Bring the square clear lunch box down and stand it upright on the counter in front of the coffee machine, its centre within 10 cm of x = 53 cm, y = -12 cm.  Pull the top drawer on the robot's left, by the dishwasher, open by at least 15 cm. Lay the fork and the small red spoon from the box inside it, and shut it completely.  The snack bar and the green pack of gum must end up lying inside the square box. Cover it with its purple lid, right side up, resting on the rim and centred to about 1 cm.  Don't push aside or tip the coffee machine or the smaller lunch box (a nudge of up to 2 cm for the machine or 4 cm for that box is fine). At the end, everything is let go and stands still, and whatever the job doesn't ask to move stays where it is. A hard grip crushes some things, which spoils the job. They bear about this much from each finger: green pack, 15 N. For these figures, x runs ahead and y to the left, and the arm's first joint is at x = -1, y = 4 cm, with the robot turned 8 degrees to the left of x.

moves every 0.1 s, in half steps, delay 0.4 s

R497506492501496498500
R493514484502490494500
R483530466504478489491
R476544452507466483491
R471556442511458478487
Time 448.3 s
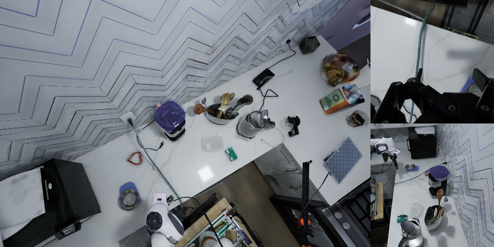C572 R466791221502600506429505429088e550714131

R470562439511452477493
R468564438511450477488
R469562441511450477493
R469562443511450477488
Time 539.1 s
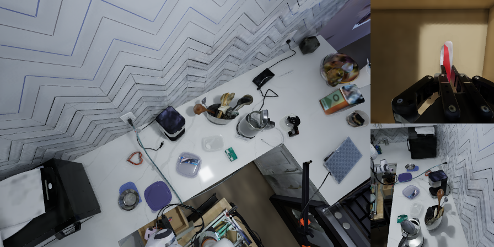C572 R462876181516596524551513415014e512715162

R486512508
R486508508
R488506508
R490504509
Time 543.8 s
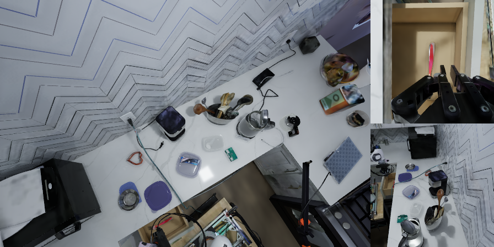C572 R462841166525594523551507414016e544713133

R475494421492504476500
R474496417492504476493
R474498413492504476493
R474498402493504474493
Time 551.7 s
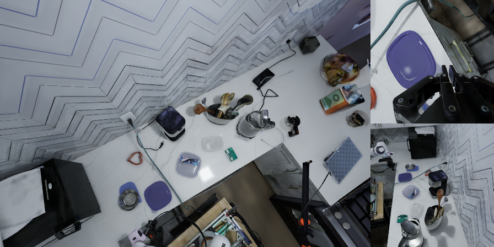C572 R452819196520590538490541409016e546712140

R544480569488528504505
R536484557489522502500
R537482559489522502507
R538482562489524502507
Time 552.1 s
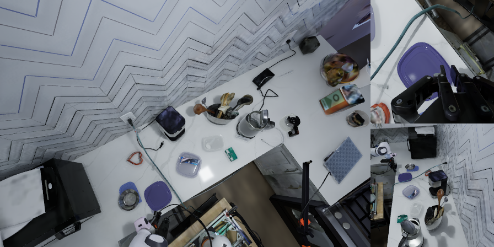C572 R458817206522592532477536410021e547712140

R543482571488528504506
R534486556489520502500
R535488559489520502506
R538490562487522501506
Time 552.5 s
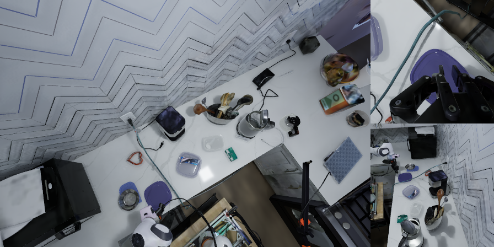C572 R464814216522594525464532412028e548712141

R543488572487526501505
R532492560487520501500
R536494561487520501506
R540496563489520502506
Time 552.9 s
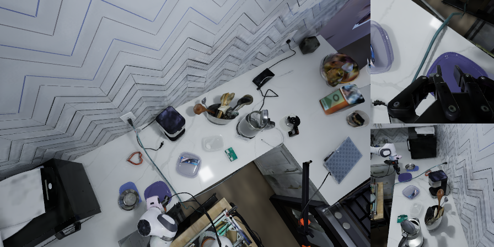C572 R470811225521596520453528416034e547712141

R550496571489522502505
R540498556489518500500
R545500556489516502506
R549502556489516502506
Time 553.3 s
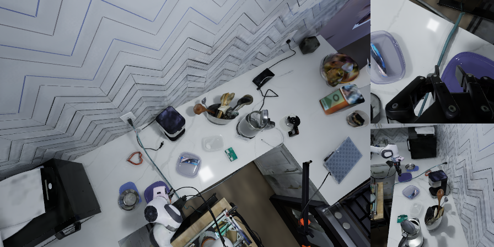C572 R477809234520597514442523422040e546712143

R559502564489518502505
R549502551490514503500
R552504553490512503504
R557504552490512503505
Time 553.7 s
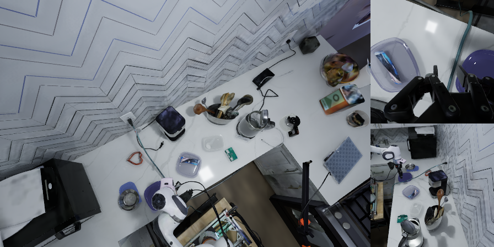C572 R484808243518598510434519427046e545711145

R565506558490514503500
R552506548493510502500
R556510548493508502500
R559512547495508502500
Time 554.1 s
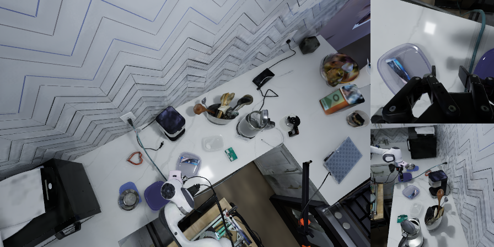C572 R493807250516598506428516432050e544711147

R570514553494508504500
R555512545496506505500
R558514549498506506508
R561516552499506504508
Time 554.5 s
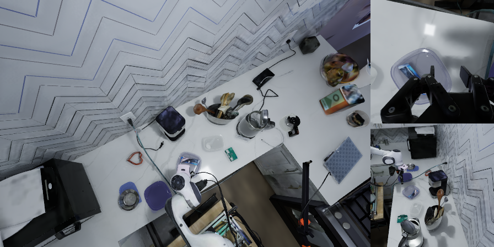C572 R503808256515599503424514436050e544711149

R571516555499506504506
R556516548
R559516551499504504500
R563516553498504506500
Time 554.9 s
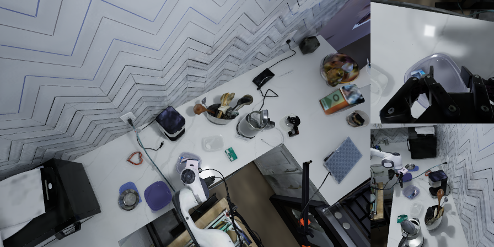C572 R513808261513599502421511440059e544711151

R574518559498506506500
R559516551
R563516553499504504508
R566516556501504503508
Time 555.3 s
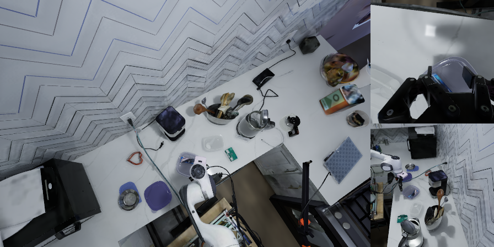C572 R523809267510599501419509442059e544711153

R577516560500506504506
R564516551
R566516551499504502500
R568518557499504502500
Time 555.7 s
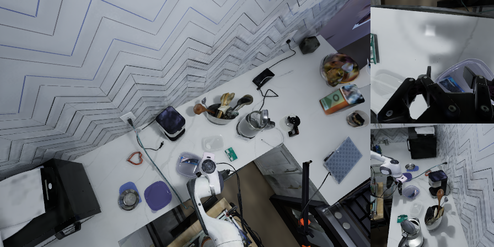C572 R533810272507600501417506445067e543711156

R577518562499506502500
R565516553
R571518555499504502508
R572520558499504502508
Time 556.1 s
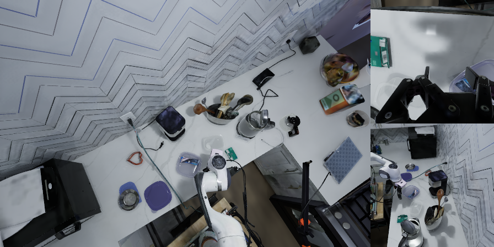C572 R543811277505600501415504448067e542712161

R583520562499506502505
R569520555
R571526555498504499500
R572532558
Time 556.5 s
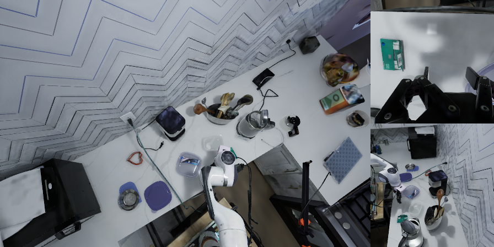C572 R553812282502600500413502451075e540713167

R578536558497502501500
R568534550
R562538546
R550538541
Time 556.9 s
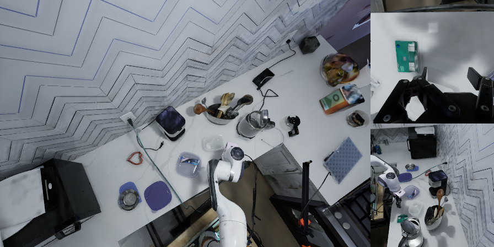C572 R563814288500600501411501454074e538714174

R541536538
R538534534
R533530530
R530528527
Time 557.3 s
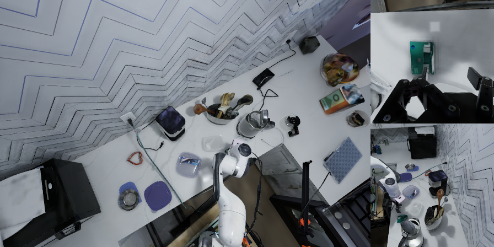C572 R571817293499600501411500455074e536717182

R525526523
R524524522
R524524522498500499500
R524524522
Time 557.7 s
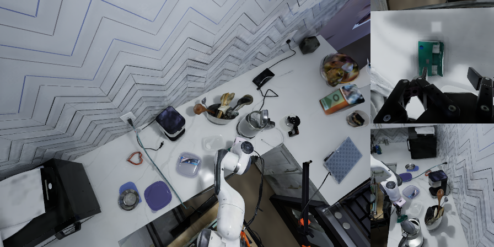C572 R576820295500600500411500455074e535719187

R518522520
R513520516
R509518514
R508516514
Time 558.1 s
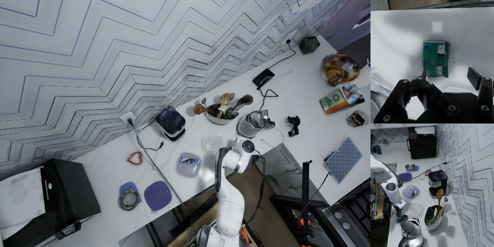C572 R578822297500600500411500455074e535721189

R506514511
R506514511
R505514508
R503512508
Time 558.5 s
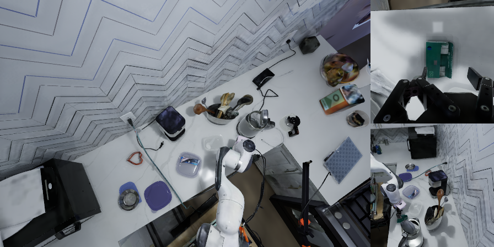C572 R579822297500600500410500456074e535721191

R500506504
hold
R498496499
R497496497
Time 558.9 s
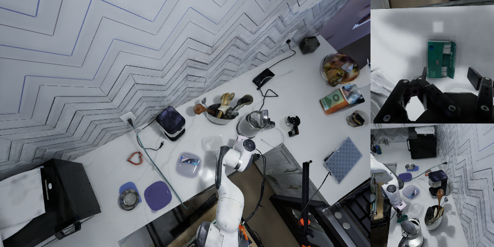C572 R580824299500600500411500455074e535722192

R498496495
R498498495
R498498495
R498498495
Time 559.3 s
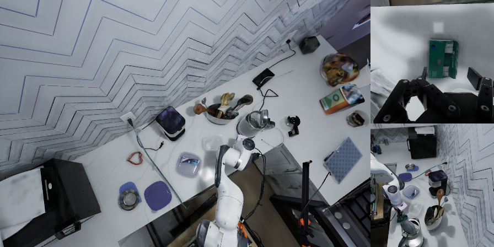C572 R580824300501600500411500455074e535723193

R497496497
R497496497
R497496497
R497498497
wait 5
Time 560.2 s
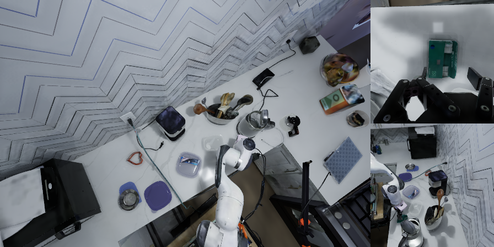C572 R580824299500600500411500455074e535723193

R504516500
R511528500
R514544503
R516554508503502499500
R518558514
R519554516
R517546517
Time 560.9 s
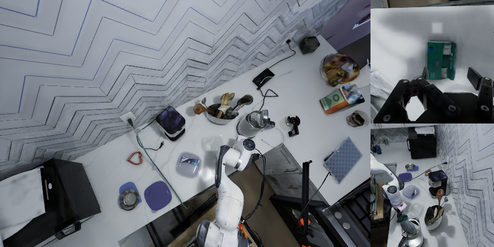C572 R580826298499600498411498455074e535723194

R517538517
R514532518
R515530517
R515526517
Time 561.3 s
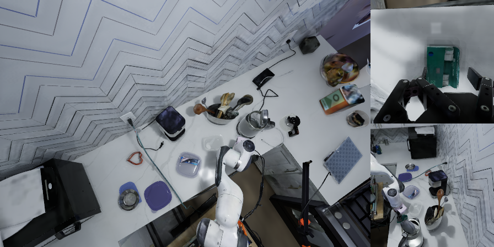C572 R580832297498600498410498456074e535724195

R515528517
R515528517
R513524516
R513520516
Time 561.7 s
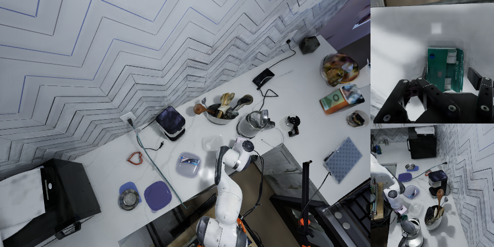C572 R581835297498600498410498456074e535725197

R513516516
R513512516
R514512514
R514512514
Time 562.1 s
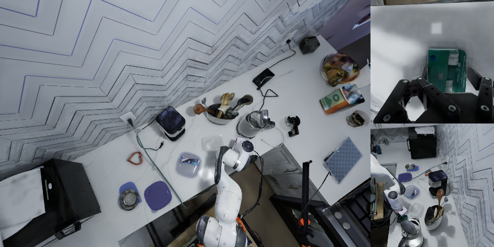C572 R581837298498600498410498456074e535726198

R511512511503500497477
R507508509501500498477
R504504506501500498480
R501504503500500500491
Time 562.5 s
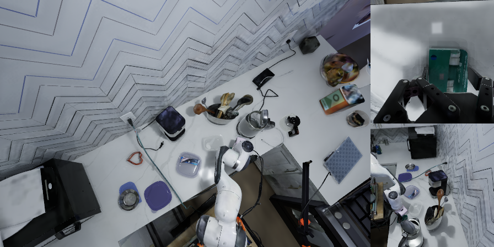C572 R581838298499600499410499456074e535726198

R498506499
R499506497
R499506497
R499506497
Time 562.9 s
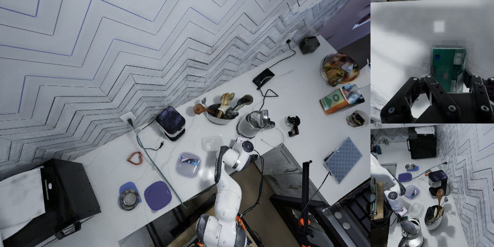C572 R582838300500600501410500456052e535727199

R499506497
R499506497
R499506497
R499504497
R499504497
R499504497
R499504497
R499504497
R499504497
R499504497
R499506497
R499504497498500499507
R499504497498500499507
R499504497498500499505
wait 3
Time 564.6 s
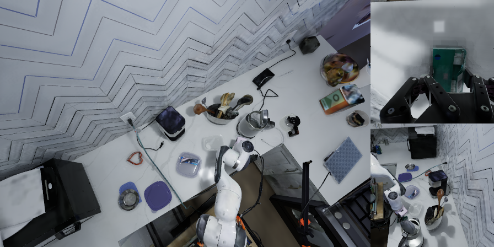C572 R583838300500600500410500456059e535727199

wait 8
R498502499498500499492
R498502499498500499492
R499504497498500499494
R501506496
R501506496
R501506496
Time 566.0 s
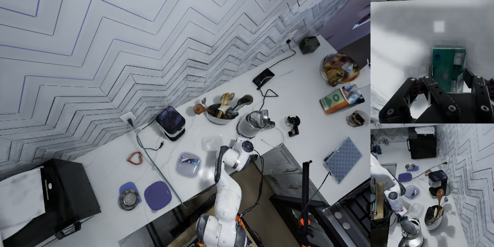C572 R582838300500600501410500456052e535727199

R501504496
R501506496
R501506496
R501506496
R501506496
R501506496
R501506496
R501506496
R501506496
R501506496
R501506496
R501506496
R501496496
R501488496
R501464496
R501438496
R501410496
R502382494
R501396492
R502420488
R503448486
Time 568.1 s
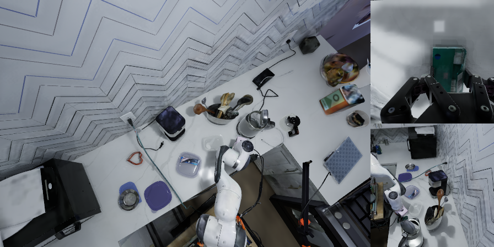C572 R582836301500600501411500455052e535726198

R504466484
R504472484
R502474488
R500478494
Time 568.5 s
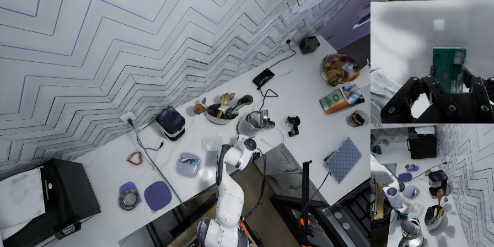C572 R582826301499600502411500454052e536724195

R497486497
R496494499
hold
R500504500
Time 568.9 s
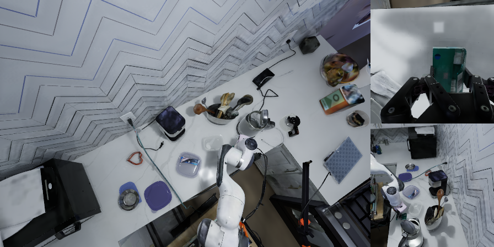C572 R583824300500600500410500456052e536724194

R502504501
R502504501
R502504501
R502506501
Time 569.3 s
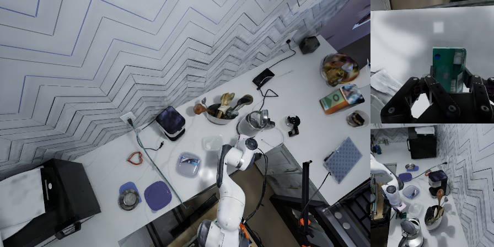C572 R582822299500600500410500456052e536723193

R502506501
R502504501
R502504501
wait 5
R494492500
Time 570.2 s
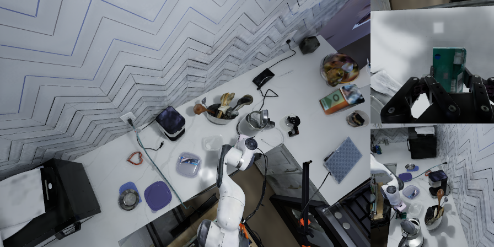C572 R582823299500600499410500456052e536723193

R486484497
R459466488502496501500
R433448480502492501500
R409448469502486501500
R396456459501480503500
R392468453500478504500
R418480457500484504500
R420488458500482504500
R417492459501478503500
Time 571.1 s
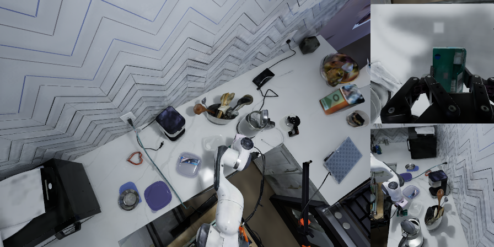C572 R573817299502600500413502450052e535720189

R406492459501472503500
R424492468501476503500
R422492468504476501500
R421492467504472501500
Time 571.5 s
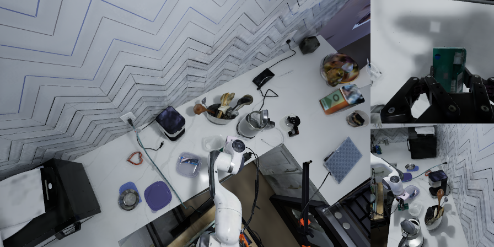C572 R561816294501600499419500442052e535717182

R411494465504468501500
R427492472506474502500
R425492473506474502500
R424492470506472502500
